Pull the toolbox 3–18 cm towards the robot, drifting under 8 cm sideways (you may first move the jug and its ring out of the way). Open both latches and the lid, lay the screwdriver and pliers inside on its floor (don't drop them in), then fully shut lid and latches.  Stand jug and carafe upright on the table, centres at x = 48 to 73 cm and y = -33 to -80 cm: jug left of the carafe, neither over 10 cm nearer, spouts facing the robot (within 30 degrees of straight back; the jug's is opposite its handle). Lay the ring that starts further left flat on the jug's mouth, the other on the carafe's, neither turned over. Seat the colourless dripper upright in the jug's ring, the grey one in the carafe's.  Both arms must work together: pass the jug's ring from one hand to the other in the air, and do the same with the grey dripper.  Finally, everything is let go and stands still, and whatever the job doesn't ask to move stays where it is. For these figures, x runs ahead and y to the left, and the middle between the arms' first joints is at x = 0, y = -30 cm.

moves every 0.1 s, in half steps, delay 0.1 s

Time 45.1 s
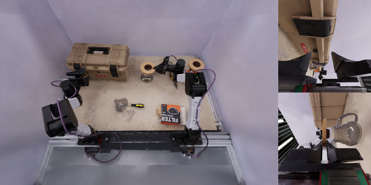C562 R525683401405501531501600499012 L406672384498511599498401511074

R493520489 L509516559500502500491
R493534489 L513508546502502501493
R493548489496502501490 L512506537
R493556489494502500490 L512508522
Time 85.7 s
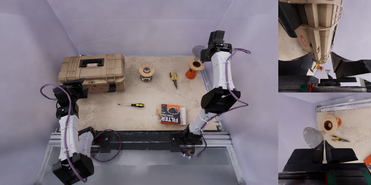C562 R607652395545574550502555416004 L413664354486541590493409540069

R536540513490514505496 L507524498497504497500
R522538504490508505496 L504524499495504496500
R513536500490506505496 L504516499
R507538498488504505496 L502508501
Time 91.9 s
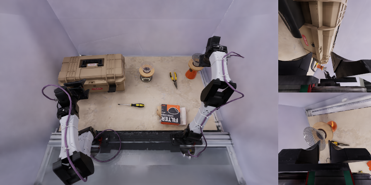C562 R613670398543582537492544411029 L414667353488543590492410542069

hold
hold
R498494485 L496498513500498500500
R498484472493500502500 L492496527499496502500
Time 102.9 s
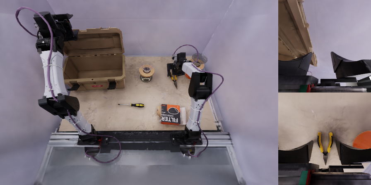C562 R575714409496585552600500509085 L410600410486521597495402521070

R499510496 L493576469470498497500
R499510496 L488598490466498496500
R502510494 L486604498464498495500
R502510494 L486604498464498495500
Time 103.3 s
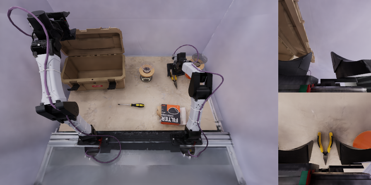C562 R575714409496585552600500509085 L411595404486517598495402517070

R501510496 L486602498464496495500
R502510494 L486602498464496495500
R499510496 L489594497466498496500
R501510496 L492580493470498497500
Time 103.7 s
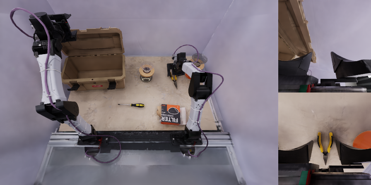C562 R575714409496585552600500509085 L411599405486522597494402521070

R499510496 L494558492478498498500
R502510494 L493542494484498499500
R502510494 L493530494487500500500
R502510494 L495512494493500502500
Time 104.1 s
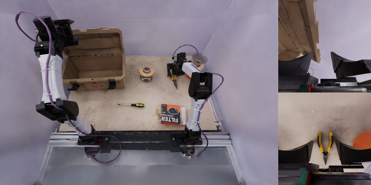C562 R575714409496585552600500509085 L411606404487531594492405530070

R502510494 L497504497
R500510494
R499510496 L501492502
R499510496 L501492502
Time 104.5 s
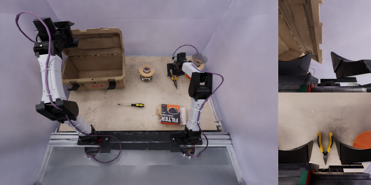C562 R575714409496585552600500509085 L410609403486534593493406533070

R502510494 L501490502
R502510494 L501492502
R502510494 L501490502
R501510496 L501490502
R499510496 L501490502
R499510496 L502490501
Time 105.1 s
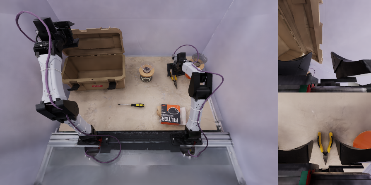C562 R575714409496585552600499509085 L410609404486534593493406533070

R500510494 L502494501
R502510494 L500494500
R502510494
R502510494
R499510496
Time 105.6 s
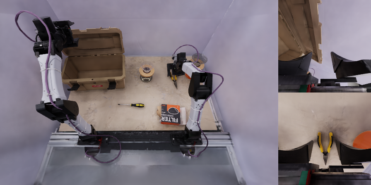C562 R575714409496585552600499509085 L410608404486533593493406533070

R499510496
R500510494
R502510494496500499460
R502510494496500499460
R500508494496498501460
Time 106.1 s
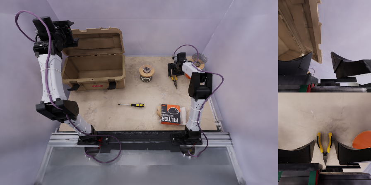C562 R575714409497585552600499508065 L410608404486533593493406533070

R498510491496498501460
R498510491496498501460
R498510491496498501460
R498510491 L513472498523508520500
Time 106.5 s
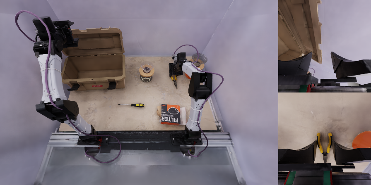C562 R575714410497585552600499508055 L410608404486533593493406533070

R498510491 L528446496545516538500
R498486485493500502490 L559470470556530565500
R498464480491500502490 L585482438561540583500
R489444474489502507490 L613504415560550593500
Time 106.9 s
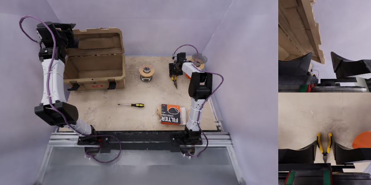C562 R575714409497585552600499508055 L411610403488520597510403522070

R481424471490504514490 L626514408559554595500
R457414464491512529490 L624534412556554592500
R435404458493518544490 L623562416550554590500
R399388432488530567490 L620582419544554588500
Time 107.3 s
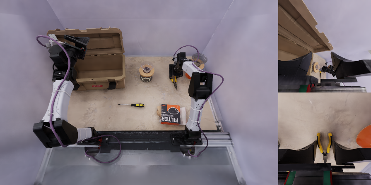C562 R574714403494590543600504504055 L427618390509498600550414493070

R367372400482540589490 L621592417540556589500
R351360378475544597490 L619592417541556587500
R346350374473546598490 L616592414543556588500
R342352386467546595490 L614592413545556587500
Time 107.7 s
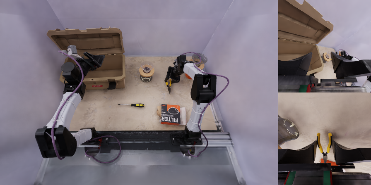C562 R559709387472591532592535480055 L444632380537492592574443465070

R343362390458544590490 L612594412547556587500
R338370406449540585490 L609594414547556587500
R335374415442538583490 L607598413548556585500
R333374429435534579490 L606602413546556585500
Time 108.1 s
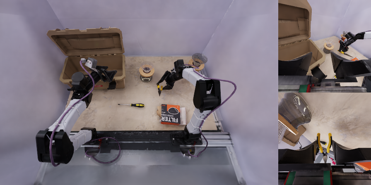C562 R537700369447583519567554449055 L460644369564495577576484436070

R335372438430530575490 L604612412542554584500
R343372451435524570490 L597614412533552577500
R352378458441518566490 L591618412524548572500
R380398460454510557490 L571608423511538555500
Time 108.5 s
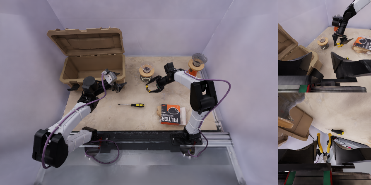C562 R513692359429570503543547423055 L478653357582505557554527420070

R405412463467502548490 L556600431499528544500
R436424470482496540490 L534584450493518531500
R455434476490494533490 L522574461491512524500
R472438483498494527490 L508564473488506519500
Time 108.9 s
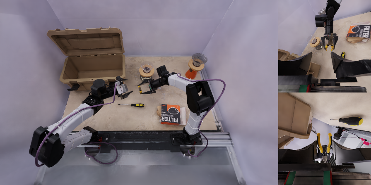C562 R500687353419559495533537413055 L488660349588516544534542416070

R481442488501492523490 L502556480487502515500
R486444490502492520490 L499548481486502511500
R490444491504492520490 L499544481487502509500
R490444491505492518490 L499542481487502509500
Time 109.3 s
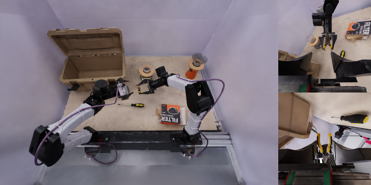C562 R498687353418556494531536412055 L489662348588520544532544416070

R490444491505492518490 L499542481485502508500
R492448491505492518490 L499540483488502507500
R492452491506494514490 L498532487490500505500
R495458494507496512490 L498524491493500502500
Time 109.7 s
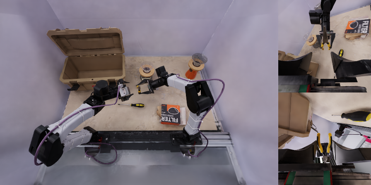C562 R497685352415553492531537412055 L489665347588523542530541414070

R497466497506498508490 L499510496
R498474499507498504490
R500488500 L499494502
L501494502
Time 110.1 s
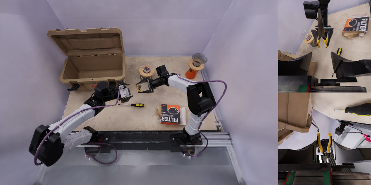C562 R497680351413549492531540414055 L489668346587526542530540413070

R499504502 L501494502
R499504502 L501494502
R499504504 L501494502
R501504502 L501494502
R501504502 L501494502
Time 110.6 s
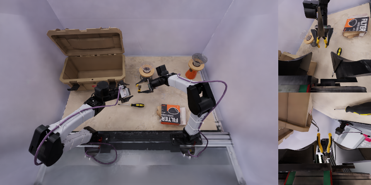C562 R496679351413548492531541414055 L489668346587526542530540413070

R502508501 L502494501
R502508501 L500494500
R501508502 L500496500
R501506502
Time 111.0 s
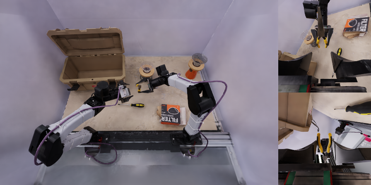C562 R497679351413549492531541414055 L489668346587525542530540413070

R501506502
R501506502
R501506502
R501506502
R501504502
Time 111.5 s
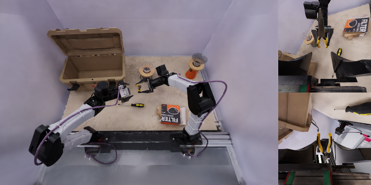C562 R497679351413549492531541414055 L489667346587525542530540413070

R499504502
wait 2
L513492504499498502500
L526486510497494503500
L546476514497492503500
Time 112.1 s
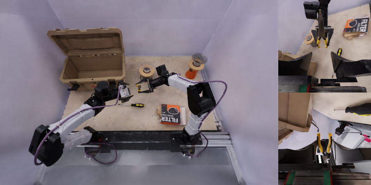C562 R497680351413549492531541414055 L490668346587525542530540413070

L558464522499492502500
L556464529502492501500
L549472531502492501500
L540484533502492501500
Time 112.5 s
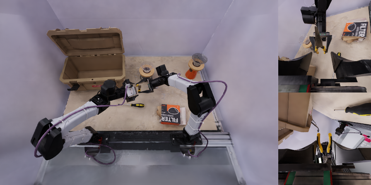C562 R497680351413549492531541414055 L498666346587527541529539413070

L541484531502494499500
L529484529505496497500
L519484527506496495500
L510478522508496494500
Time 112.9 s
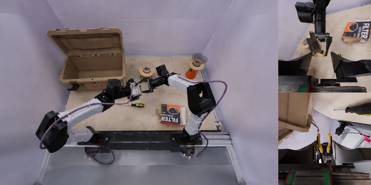C562 R497680351413549492531541414055 L502669348586530541529537412070

L509474517508498494500
L507476517507498496500
L506480514505498497500
L506482514
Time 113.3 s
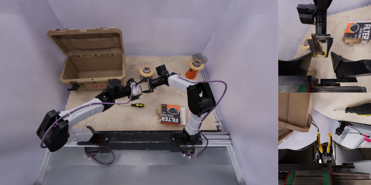C562 R497680351413550492531541414055 L503668349586528542530538412070

L507482512
L507482512
L505480510
L502484509
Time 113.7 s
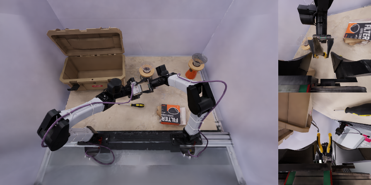C562 R497680351414550492531541414055 L504668350586528542530538413070

L501492504
hold
hold
hold
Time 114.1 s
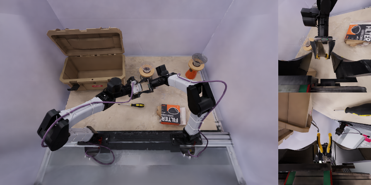C562 R497680351414550492531541414055 L504666351586527543531539413070

L498502499500500500460
L500502500500500500460
L500502500500500500460
L500500500500500500460
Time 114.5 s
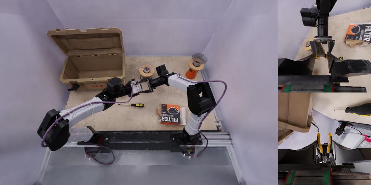C562 R497680352413550492531541414055 L504666351586527543531539413041

L500500500500500500460
L500500500500500500460
hold
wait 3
R501500498500500500516
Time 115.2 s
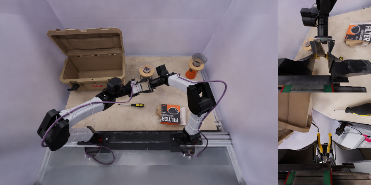C562 R497680352413550492531541414055 L504666351586527543531539413041

R501500498500500500516
R501500498500500500515
hold
L498496499
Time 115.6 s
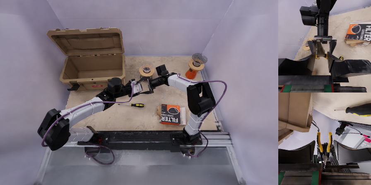C562 R497680352413549492531541414070 L504667351586527543531539413041

L498496499
L501496498
R523494492494498498500 L501496496
R546486485490496497500 L501496498
R564472490492496498500 L498496499
R573460501498500501500 L501496498
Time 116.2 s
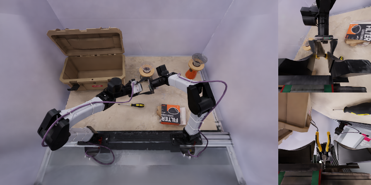C562 R499680351414550490533539414070 L504667351586527543531539413041

R561456506 L501496496
R546458499503500503500 L501496496
R525464493
R514472489
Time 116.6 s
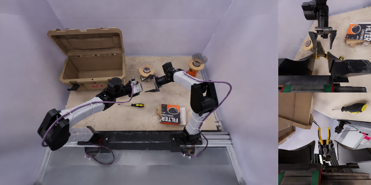C562 R507677353414550491531539413070 L504667351586527543531539413041

R522478496514504496500 L497484495497500503490
R535484502524512489500 L494470492494500507490
R565486505543524475500 L492440498496498507490
R591496509557536463500 L491412508500498506490
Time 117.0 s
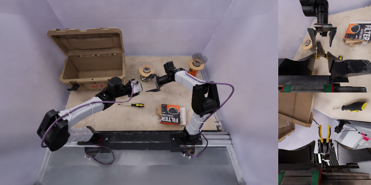C562 R509674353414551495531543415070 L503665350586530542530537412041

R612500511567544457500 L484418525504492507490
R621500515573548453500 L476438539506488514490
R621502513573548453500 L454480563505482526490
R619502513572548455500 L432508586503474539490
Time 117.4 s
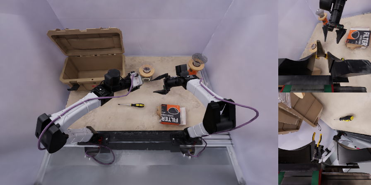C562 R523671352425560527524563426070 L503650353585528545532541414041

R612504511566544459500 L405526614503468553490
R603504512561542462500 L385538626502464563490
R587506516550536467500 L366536627501464567490
R573506515540530470500 L354530619498464568490
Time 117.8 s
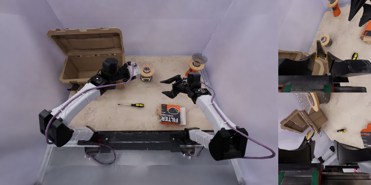C562 R538670350442557558523580445070 L491648370571540558536550421041

R557510517530524478500 L343526605496468570490
R548512514520520481500 L338524594491470570490
R536514513512516487500 L328526578487474571490
R528514512507514490500 L322528566481476570490
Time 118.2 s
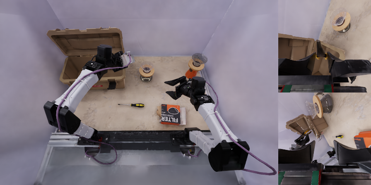C562 R544669350451552570525585454070 L469647388546556569534561429041

R523514513507512492500 L317530547475478570490
R521514513505510491500 L314530536471480571490
R519512512504510493500 L313532517465482569490
R519512512504510493500 L311532504461486568490
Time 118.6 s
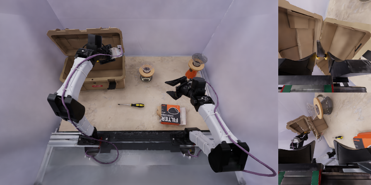C562 R544669351452552571525586455070 L442646399518569570525566429041

R518510510504508493500 L307532488456486564490
R513508506504506495500 L308528480453488561490
R507500504 L320524475454488555490
L333522473458488550490
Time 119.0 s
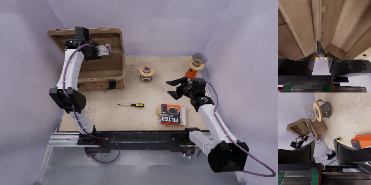C562 R547671352456552574526586455070 L415645402493578562516562423041

L369532471463492539490
L397540473470494531490
L430556481477496522490
L452570492485498516490
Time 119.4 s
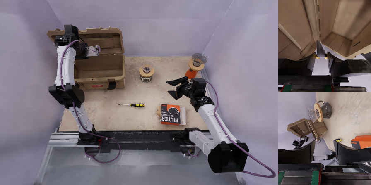C562 R547671352457551574526586456070 L395646400477582553511556418041

L469594491484498512490
L477586485489498509490
L480548484497498510490
L480520482502498509490
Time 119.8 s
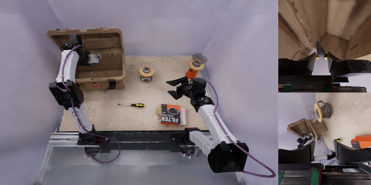C562 R547671352457551574526586456070 L393664399476587543510547412041

L479496485503498509490
L481490488502498509490
L481492486500496508490
L482498484495496509490
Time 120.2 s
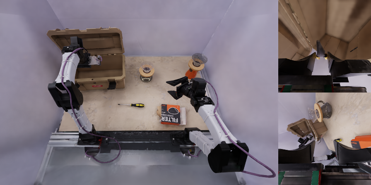C562 R547671352457551574526586456070 L393665399476585546509549413041

L480498482495496509490
L482498482495496509490
L484500483496498507490
L488500486496498505490
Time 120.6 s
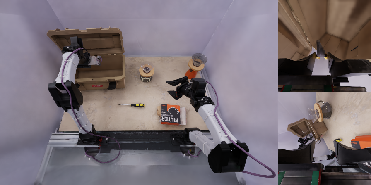C562 R547671352457551574526586456070 L392665398474585545509549413041

L492498491
L497498497
hold
hold
